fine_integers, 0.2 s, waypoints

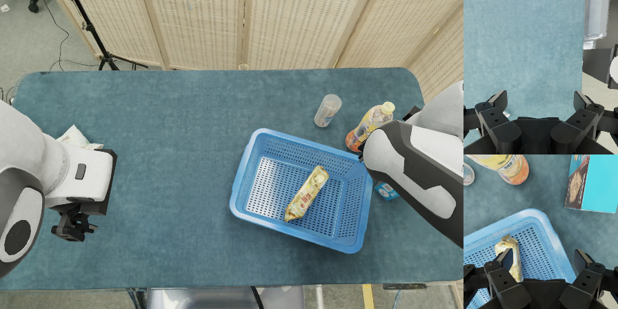R 488 -347 185, 0 0 -100, -63 -78 0, 78. L 329 258 317, 0 -1 -100, -100 -3 0, 85. Camera 225 7 860, 38 1 -93, 7 -100 2
48776,-34678,18498,-29579,10494,-5,7792,32937,25801,31735,22541,-21797,52,8492

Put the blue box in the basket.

50457,-40740,18742,-29444,10893,0,7792,32936,25801,31735,22541,-21797,51,8491
